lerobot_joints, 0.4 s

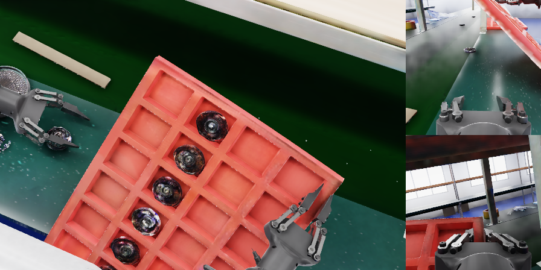R joints 72 -76 -155 120 17 19 23, 383 -285 193, 97 -22 -7, -23 -95 -19, 19. L joints 52 -39 3 -73 -27 -20 63, 382 190 40, 14 -90 -42, -99 -16 0, 63. Camera 38 -222 984, 41 17 -90, 39 -92 0
{"right_j1.pos": 71.9, "right_j2.pos": -76.3, "right_j3.pos": -155.2, "right_j4.pos": 120.2, "right_j5.pos": 17.2, "right_j6.pos": 19.1, "right_j7.pos": 22.9, "right_grip.pos": 21, "left_j1.pos": 51.5, "left_j2.pos": -38.6, "left_j3.pos": 3.3, "left_j4.pos": -72.7, "left_j5.pos": -26.7, "left_j6.pos": -19.6, "left_j7.pos": 62.6, "left_grip.pos": 71}

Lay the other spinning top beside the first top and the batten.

{"right_j1.pos": 72.2, "right_j2.pos": -75.8, "right_j3.pos": -154.9, "right_j4.pos": 120.5, "right_j5.pos": 17.9, "right_j6.pos": 18.6, "right_j7.pos": 22.6, "right_grip.pos": 0, "left_j1.pos": 46.5, "left_j2.pos": -45.6, "left_j3.pos": 4.5, "left_j4.pos": -70.4, "left_j5.pos": -22.7, "left_j6.pos": -16.7, "left_j7.pos": 64.4, "left_grip.pos": 76}
